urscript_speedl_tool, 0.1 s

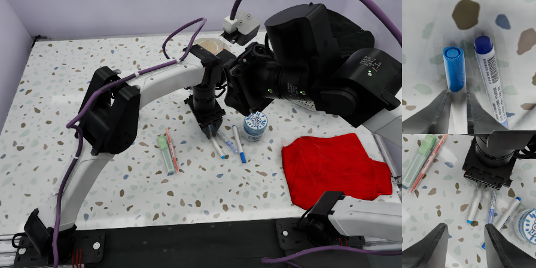R 60 434 356, -59 58 56, 69 0 72, 28. L 19 699 433, 1 100 1, 91 -2 42, 11. Camera 718, -1 85 52, 100 1 0

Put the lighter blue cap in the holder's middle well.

speedl(in_tool([0.000, 0.000, 0.000, 0.00, 0.00, 0.00]), a=5) # right
rq_move(169) # right
speedl(in_tool([0.067, 0.068, -0.210, -0.80, 0.50, 0.64]), a=5) # left
rq_move(255) # left
